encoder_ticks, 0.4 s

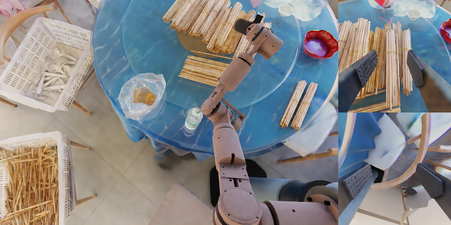R joints -53 64 90 -104 30 138 10, 430 -430 136, 3 -2 -100, -5 -100 2, 82. L joints -139 -94 128 -67 -18 66 -13, 750 174 189, 63 -31 -72, -44 -90 0, 52. Camera 102 525 982, 28 3 -96, 3 -100 -2
1450,2777,3076,867,2387,3623,2161,82,465,982,3504,1281,1847,2794,1898,52

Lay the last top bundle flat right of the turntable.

1450,2777,3076,867,2387,3623,2161,82,386,1036,3446,1449,1734,2701,2036,58
